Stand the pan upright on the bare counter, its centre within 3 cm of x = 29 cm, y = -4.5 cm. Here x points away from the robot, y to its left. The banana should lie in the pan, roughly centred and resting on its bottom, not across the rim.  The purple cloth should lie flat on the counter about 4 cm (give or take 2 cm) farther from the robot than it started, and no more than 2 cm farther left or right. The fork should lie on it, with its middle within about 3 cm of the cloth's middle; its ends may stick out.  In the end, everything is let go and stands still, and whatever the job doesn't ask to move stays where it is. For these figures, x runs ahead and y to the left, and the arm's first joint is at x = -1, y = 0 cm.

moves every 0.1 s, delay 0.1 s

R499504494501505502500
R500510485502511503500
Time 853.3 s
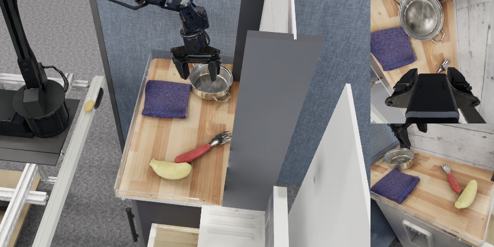C551 R508647397520597487409524533056

R499516479502514504500
R498519472503517504500
R497523470504518505494
R495525469504518505494
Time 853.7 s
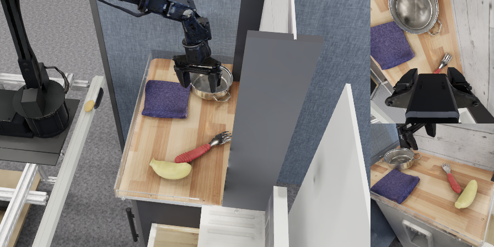C551 R508650390514598487413519546054

R495526468504518505494
R495526468504519504500
R497518478503513503500
R496516481503512503500
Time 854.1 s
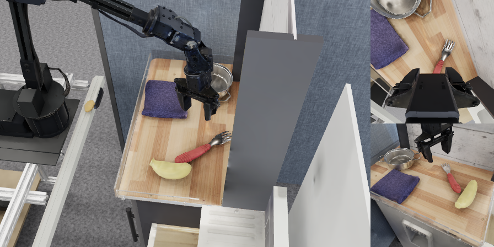C551 R507657381509599490421513560049

R497516482503513502500
R497517481503513502500
R497515483503513502500
R497513485503512502500
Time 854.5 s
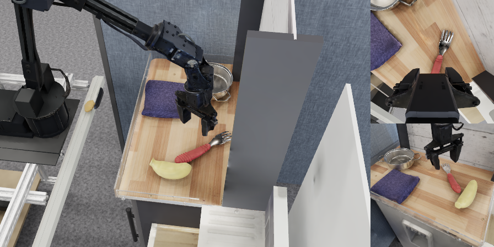C551 R506661375505600493429508570049

R498512487502511502500
R498510488502510501500
R499508491501508501500
R499508491502509501500
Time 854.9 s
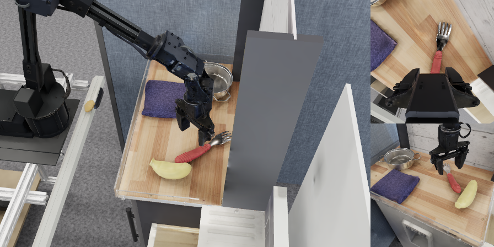C551 R505664372502600495434505575049

R499509491502511501500
R499509489503512501500
R499508490502511501500
R500506492501508501500
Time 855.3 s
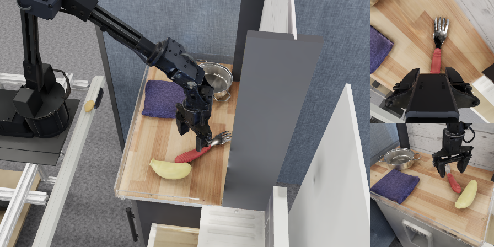C551 R504666370501600499441502581049

R501504494501505501500
R501504496500504500500
R501503495500504500500
R500504495500504500500
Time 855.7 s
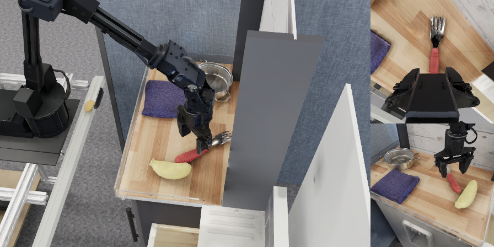C551 R505666370501600499442501581049

R500503497500503500500
R500501498
hold
hold
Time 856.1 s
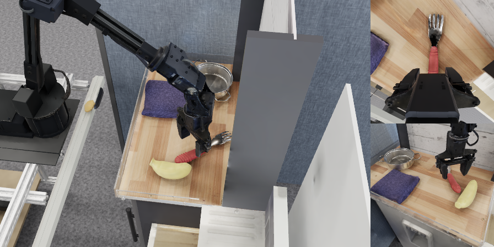C551 R504667369500600499444501583049

hold
R501507500
R500514500
R498519500
R498519501
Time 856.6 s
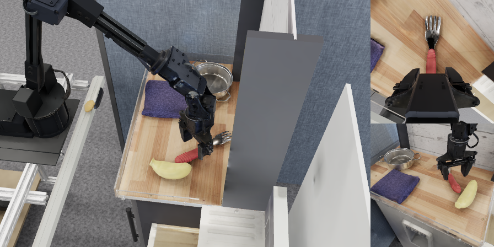C551 R506670368503600498444503583049

R497517501
R496514501
R497508501501501501460
R497504501500501502460
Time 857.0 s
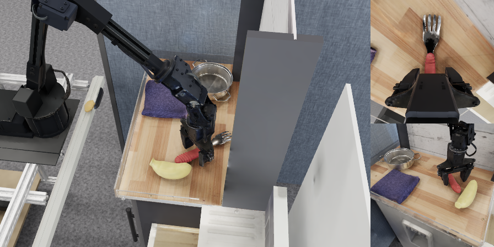C551 R506674368502600498444503583042

R497502501500500501466
R497501501500499501480
R497501501500499501480
R497501501500499501480
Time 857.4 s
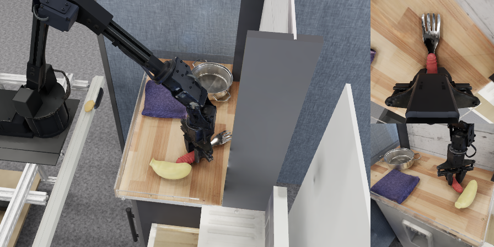C551 R506675368502600499446502584021

R499497501
R502492500
R502487499
R502482500
R502482499
R504479499
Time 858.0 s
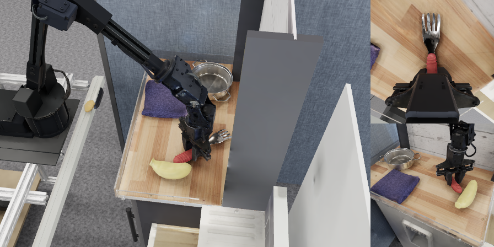C551 R505673369499600500446499584021

R503486499
R503492499
R503496499
R502496499
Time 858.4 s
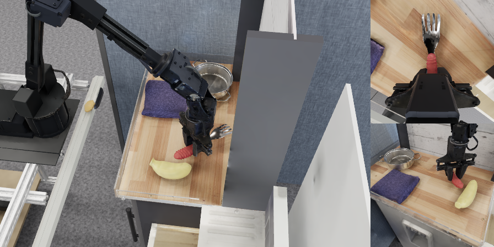C551 R505670369499600500446500584021

R502496499
R501497499
R501498500
hold
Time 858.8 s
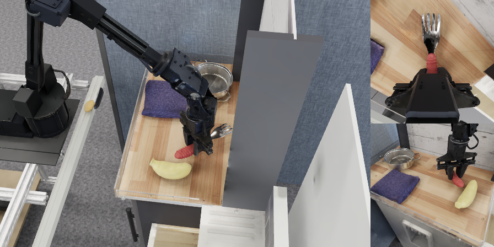C551 R506669369500600500446500584021

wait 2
R499495505500496500490
R497491511500491500490
R492491519500488500490
R487494525500486500490
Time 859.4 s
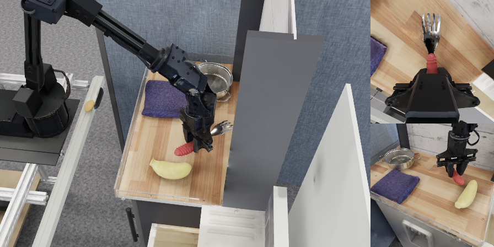C551 R505666369502600499445502583021

R483498531500484501490
R482499533500484501490
R482500533500484500490
R481501532500483500490
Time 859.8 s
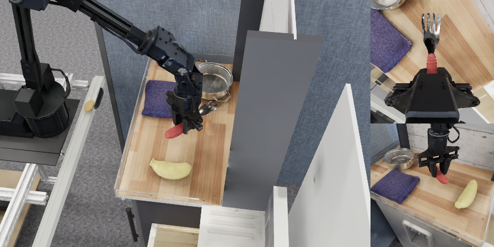C551 R499664380500600500434500575021

R481502532500483500490
R482503532500484500490
R482506531500484500490
R483507528500485500490
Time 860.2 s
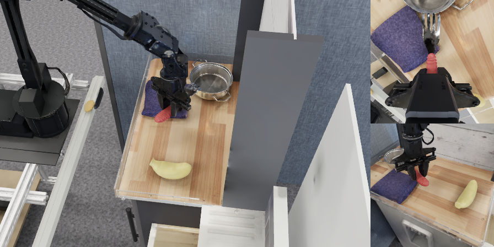C551 R492665393500600500421500562021

R488505519500489500490
R491507515500489500490
R492510513500489500490
R491511513500489501490
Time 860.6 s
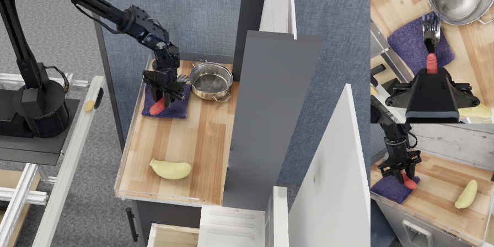C551 R489666398500600500416500555021

R493508509500491501490
R495508505500491500490
R496510504500491500490
R496511504499490501490
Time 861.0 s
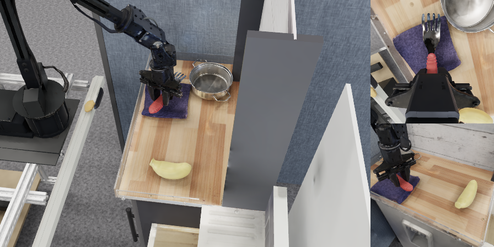C551 R488668401502600500413502548021

R495511504499490501490
R496511503500493501490
R496511502500495502490
R496509502500495501490
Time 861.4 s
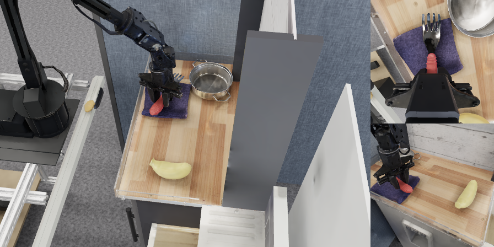C551 R488671401502600500411502545021

R496507501500495501524
R497504501500495501524
R497504501499496501519
R497504502500496501500
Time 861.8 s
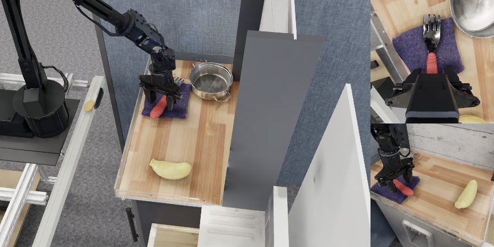C551 R488672401502600500410502544042

R497504502500496501500
R497503501500496501500
R498502501
hold
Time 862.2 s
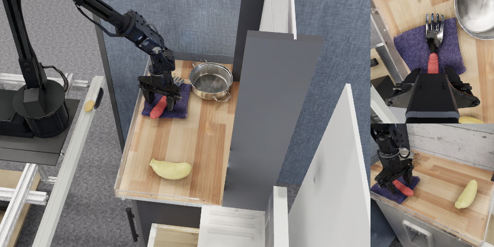C551 R487672401502600500409502541043

hold
hold
hold
hold
hold
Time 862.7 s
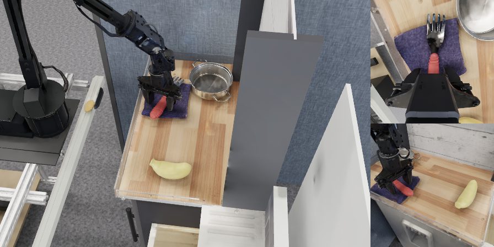C551 R487673402501600500409501540043

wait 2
R501493500
R503486500
R504479496500508499500
R505476491500516499500
R506476485500522498500
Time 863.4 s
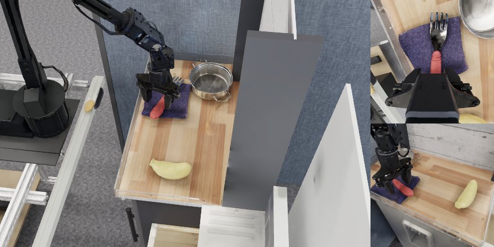C551 R486670401498600499409499541043

R506480479499525498500
R506485475499525498505
R505488474499524498505
R505491472499525499505
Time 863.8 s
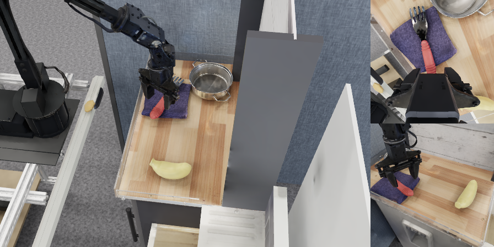C551 R487664394499600500424499566048

R506492472500525499500
R506494472500525499500
R505496471499526499500
R504497471499525500500
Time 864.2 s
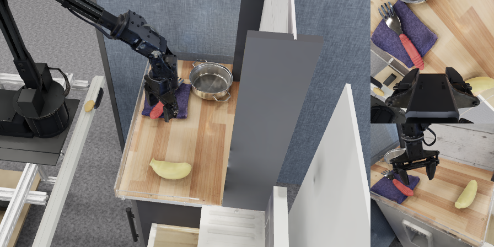C551 R489662385501600500445501584050

R505497471499525500500
R505497471499525500506
R504498472499525500505
R503498471500525500500
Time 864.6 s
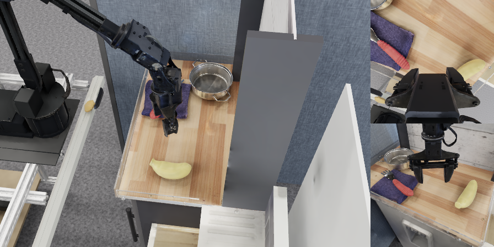C551 R490661377502600500466501594053

R503498471500525500500
R503499470499525501500
R503499472499524501500
R501499480499517500500
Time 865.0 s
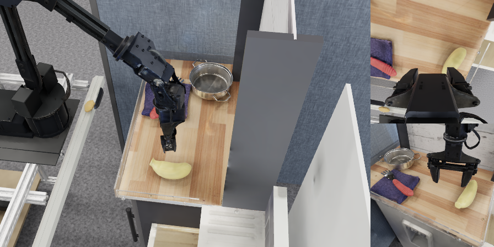C551 R492661368502600500493501600055

R501499482499515500500
R502498483499516500500
R502499484500516500500
R500499486500514500500
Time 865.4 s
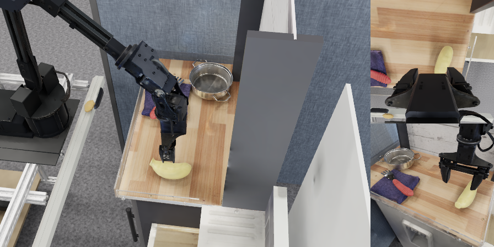C551 R493661362502600499509500600055

R500498488499510500500
R500499489499512501500
R500500489499515501500
R500501488499516500500
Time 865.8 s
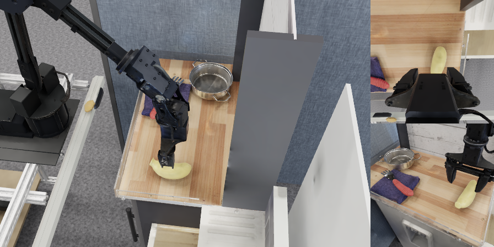C551 R493662360502600500519500598055

R500500488499515500500
R500499490499510500500
R501498492499506500500
R500497494499506500500
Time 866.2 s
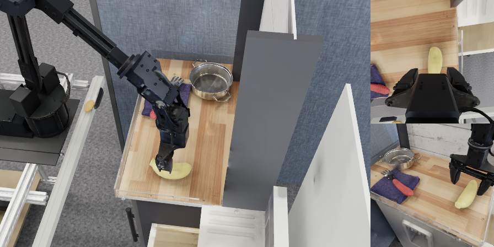C551 R493663358501600500527500596055

R500497494499506499500
R500497494499506499500
R499498494499505500500
R500498496499504500500
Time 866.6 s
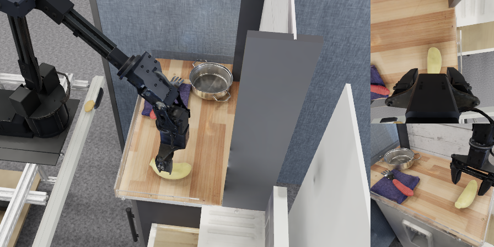C551 R493663358502600500530500596055

R501498498
R500499498
hold
hold
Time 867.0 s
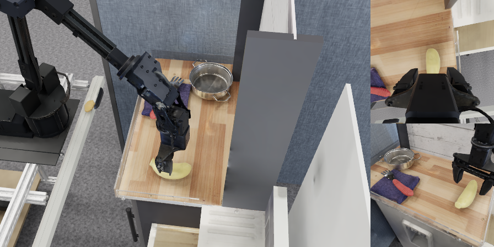C551 R493662357502600499532500595055

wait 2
R500505500
R500511500
R500517500501500500500
R499521500
R498520501
R497519502
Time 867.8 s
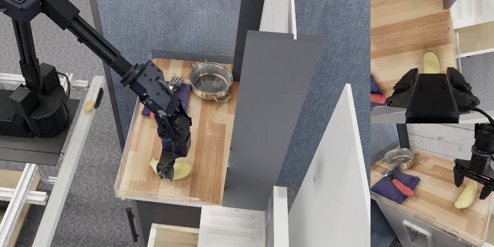C551 R493668356502600499533500594055

R498515502
R498513502
R498508502500500501460
R499505502500500501460
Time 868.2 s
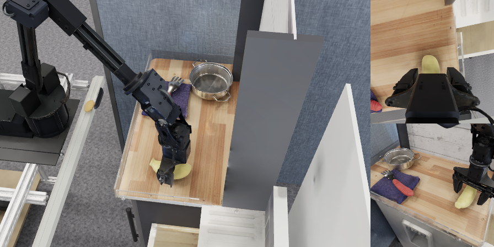C551 R493672356502600499533500595048

R499503502501500500460
R499503502501500500473
R499503502500500500474
R499503502500499500474
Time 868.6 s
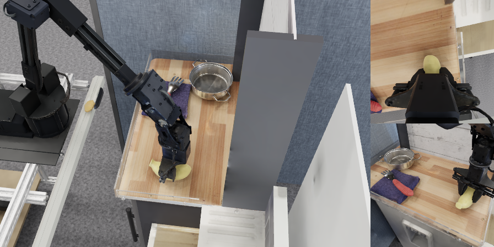C551 R493672356502600499533500594027

R499502502501500500474
R501498501
R503493499
R502487500
R501482500
R503479499
R504479498
R504486498
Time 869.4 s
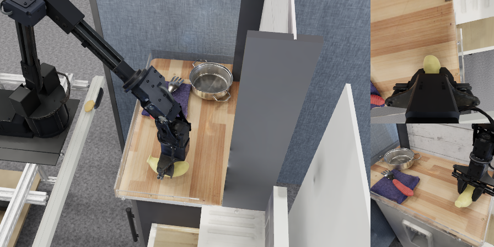C551 R492668357499600501533500594027

R504492499
R503495499
R502495499
R502494499
R502495499
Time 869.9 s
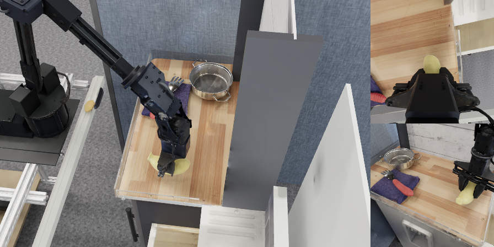C551 R493667356499600500533500594027

R502496499
R501498499
R500499500
hold
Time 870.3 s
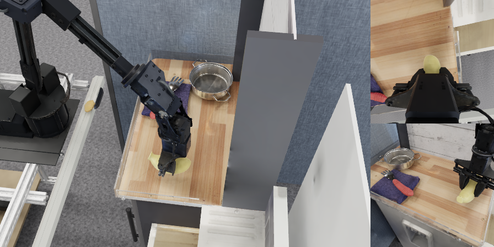C551 R493666356500600500533500594026

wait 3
R507501507
R513501514
R519501520
R524502526
R526503527
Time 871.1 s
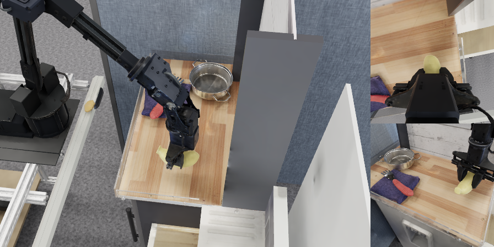C551 R498664360503600499535500594026

R526505529
R527504529
R527505529
R527505529
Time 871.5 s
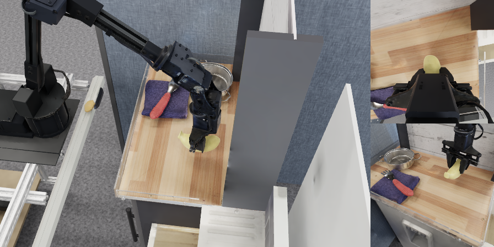C551 R510664370503600499535500594026

R524506527
R515506520
R512506516
R512507515
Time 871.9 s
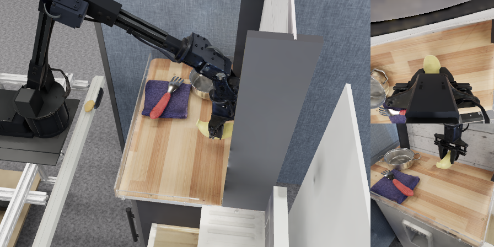C551 R517665376503600499533500594026

R512507515
R506506511
R503508508
R502511506
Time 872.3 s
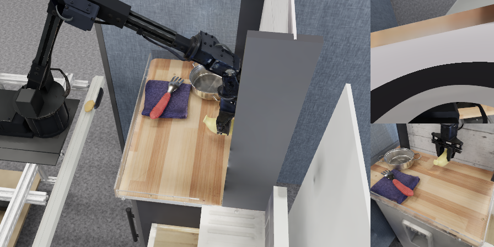C551 R521666380502600499533500594026

R502511506
R502511506
R502507505
R502507504
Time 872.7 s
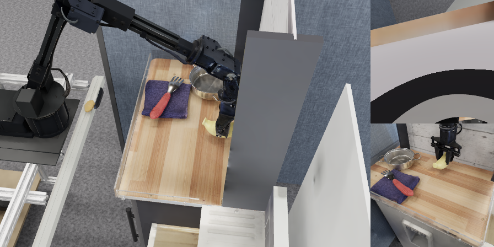C551 R520670380500600500533500594026

R502508503
R501509504
R500506504499500500518
R500504504500500500518
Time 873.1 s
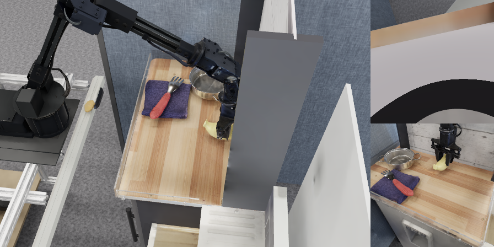C551 R521671380500600500533500594027

R500504505500500500515
R500504503
R500504504
R500503504
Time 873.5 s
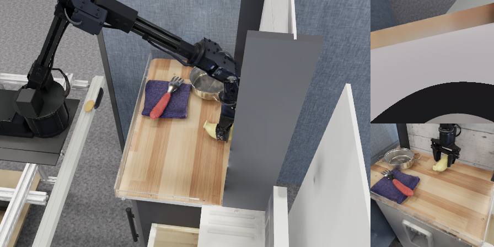C551 R521671381501600499533500594043

R500501502
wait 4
R501494500
R503487500
R500480504503500500500
